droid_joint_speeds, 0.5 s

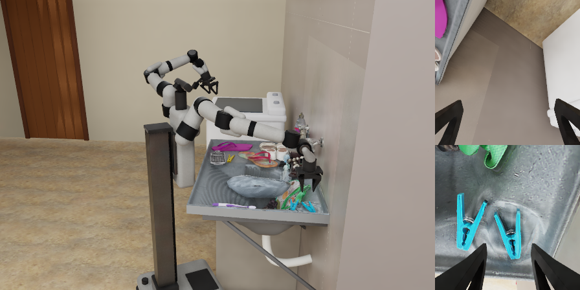R joints -58 84 -53 -57 4 -17 -78, 368 -644 73, 2 -1 -100, 93 -37 3, 43. L joints -101 95 -64 -99 -17 -82 -55, 340 339 288, 38 -8 -92, -11 99 -13, 89. Torso joints 678. Base. Camera -532 -1819 792, 36 87 -34, 92 -39 0

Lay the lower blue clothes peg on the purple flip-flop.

[0.06, -0.11, 0.14, 0.15, -0.07, 0.02, -0.06, 0.53, 0.00, 0.00, 0.00, 0.00, 0.00, 0.00, 0.00, 0.01, 0.000, 0.000, 0.000, 0.000]
